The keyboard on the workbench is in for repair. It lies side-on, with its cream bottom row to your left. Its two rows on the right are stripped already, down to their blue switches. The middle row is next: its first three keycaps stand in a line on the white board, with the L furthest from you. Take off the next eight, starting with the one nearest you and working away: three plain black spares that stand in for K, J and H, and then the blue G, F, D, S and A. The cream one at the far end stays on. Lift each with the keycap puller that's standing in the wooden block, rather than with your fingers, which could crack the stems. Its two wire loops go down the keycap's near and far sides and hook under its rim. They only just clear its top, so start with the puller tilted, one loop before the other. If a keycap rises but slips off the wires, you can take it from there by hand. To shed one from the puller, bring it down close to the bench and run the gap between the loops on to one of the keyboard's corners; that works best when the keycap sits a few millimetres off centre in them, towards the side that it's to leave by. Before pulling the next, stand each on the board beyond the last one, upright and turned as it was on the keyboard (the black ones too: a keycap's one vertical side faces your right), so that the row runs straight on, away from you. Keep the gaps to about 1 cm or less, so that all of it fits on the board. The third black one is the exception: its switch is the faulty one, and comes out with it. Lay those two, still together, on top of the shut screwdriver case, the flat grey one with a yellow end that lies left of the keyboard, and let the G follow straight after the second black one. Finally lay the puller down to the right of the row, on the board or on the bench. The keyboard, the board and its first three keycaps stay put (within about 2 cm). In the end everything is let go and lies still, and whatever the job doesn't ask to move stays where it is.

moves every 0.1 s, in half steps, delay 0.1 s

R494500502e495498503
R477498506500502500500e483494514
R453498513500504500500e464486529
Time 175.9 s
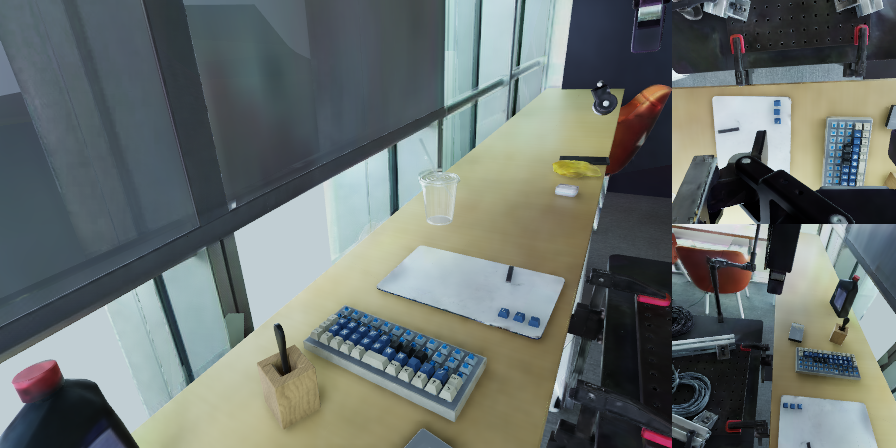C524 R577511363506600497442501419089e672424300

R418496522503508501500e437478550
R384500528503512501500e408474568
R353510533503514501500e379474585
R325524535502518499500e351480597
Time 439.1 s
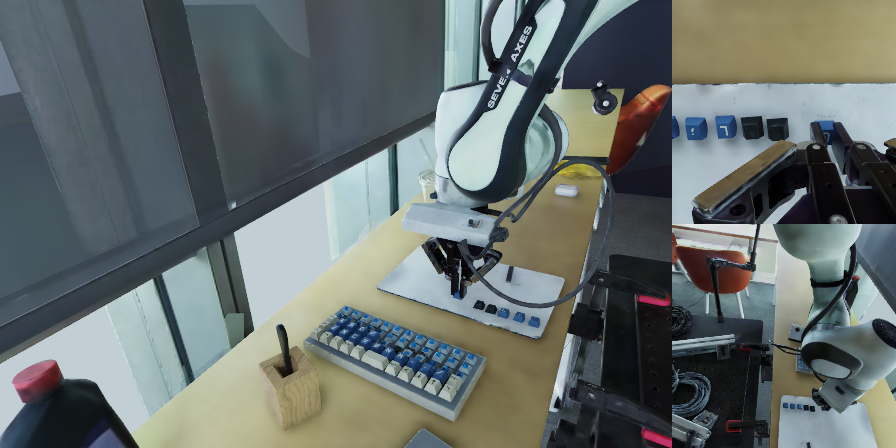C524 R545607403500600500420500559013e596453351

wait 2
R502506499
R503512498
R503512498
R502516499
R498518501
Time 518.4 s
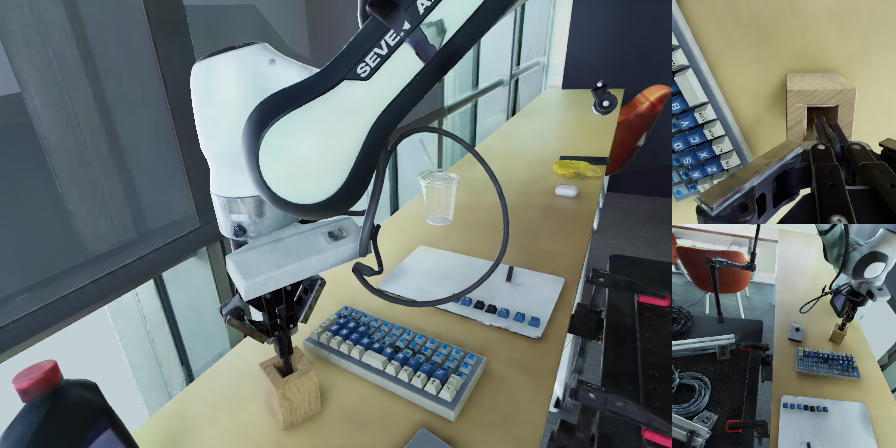C524 R475588353500600500415500447008e579468334

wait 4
R504486499
R504474499
R505460497
R507448495
R510440493
R516434491
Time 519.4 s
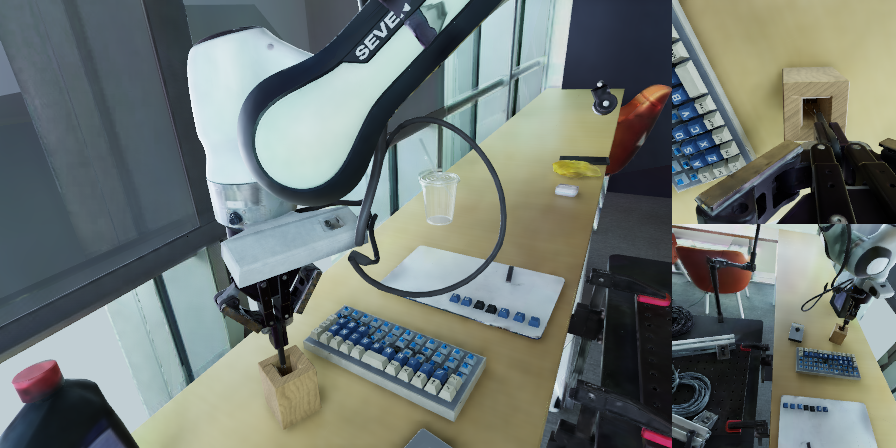C524 R474584354498600500415499447008e580466334

R518422490
R521414488
R523406487
R523404487
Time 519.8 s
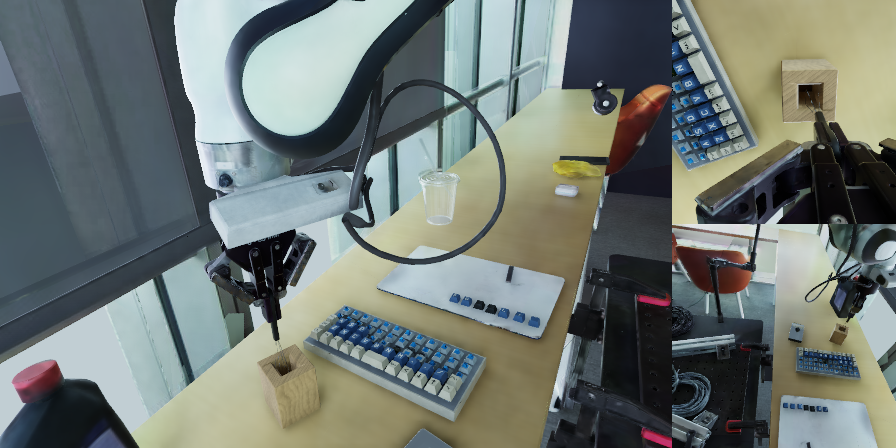C524 R473574355498600501415499447008e583461333

R538426496497516499493
R552450506496530505492
R567482517496542508493
R572504524496548512493
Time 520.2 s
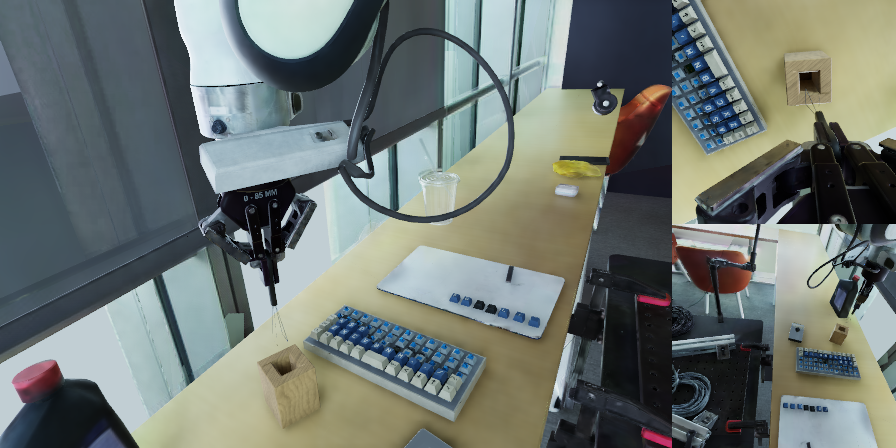C524 R475563356497600502411498454008e587455332

R576516526496550515493
R576518523494552516493
R577516520494552516493
R574512520494552516493
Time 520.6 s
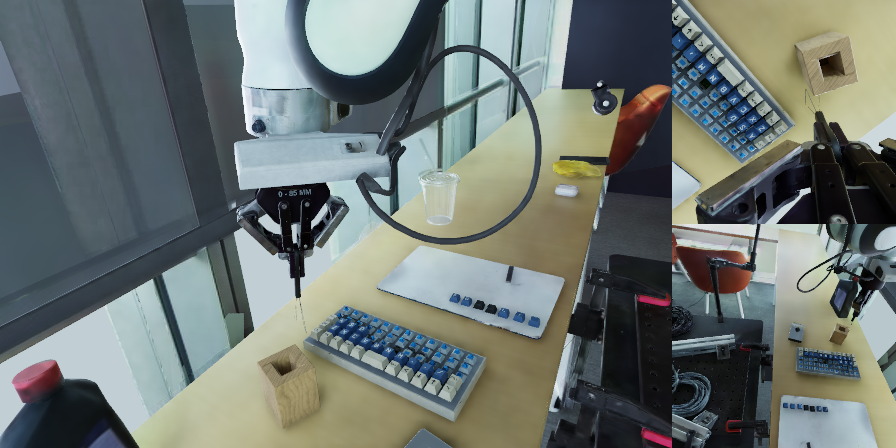C524 R483566363489599505402490481008e592448332

R573512518497552517493
R570512518497552517493
R568512514497552517493
R566512511497552517493
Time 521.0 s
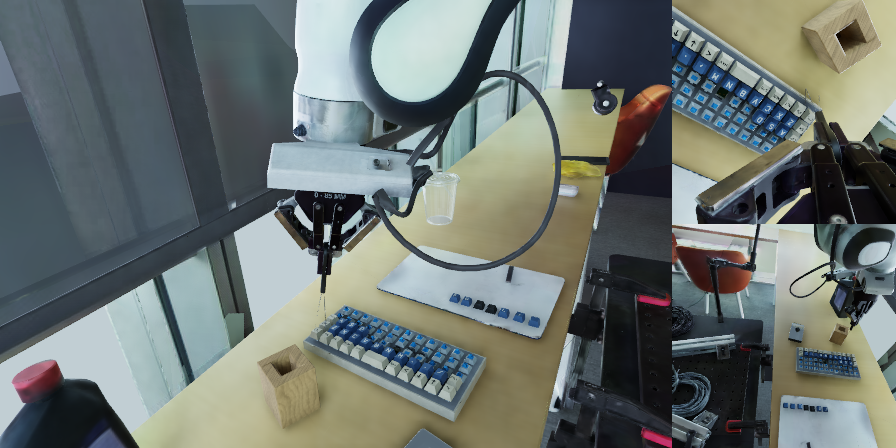C524 R491569368483598508401483503008e596444332

R563512510497552517493
R561512512498554518493
R559512513498554518493
R558514511496552519493
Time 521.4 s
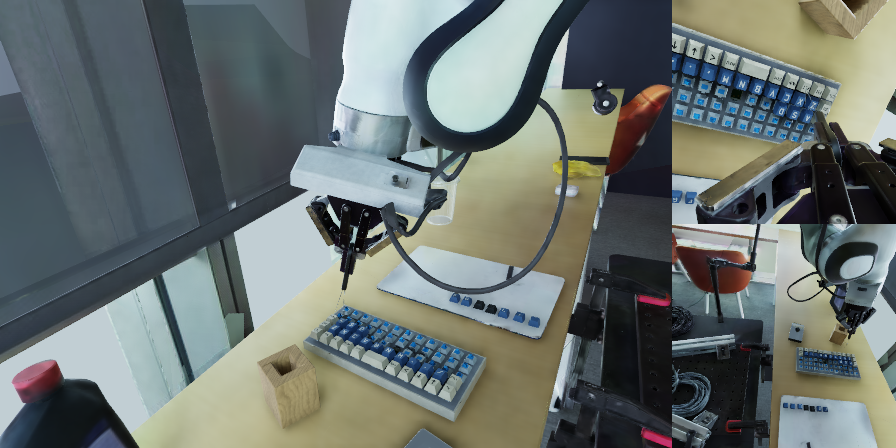C524 R498572373478597514408475529008e599441330

R553518507497548517493
R547520504496540515493
R537520501496534512492
R528516498497526509493
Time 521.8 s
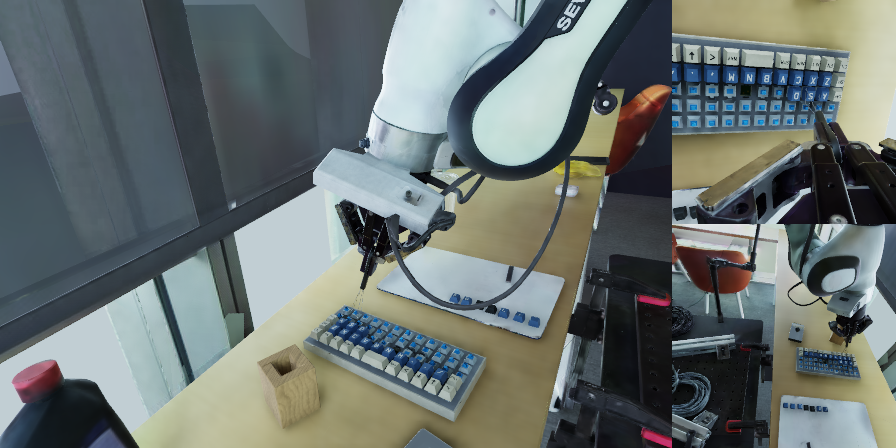C524 R505575376474595519419468549008e599440328

R517516496497516507493
R509518492498510504493
R504520492499506503493
R500524493
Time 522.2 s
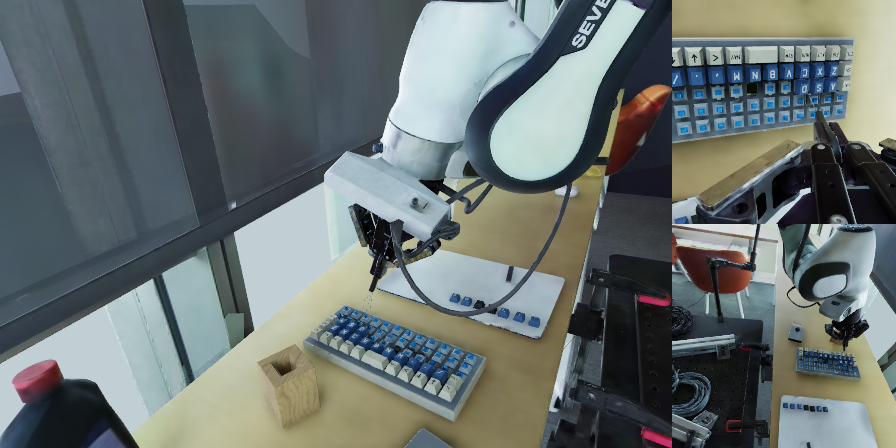C524 R508577377473594521424466556008e599440327

R500528493
R498528494
R498522494
R498514494
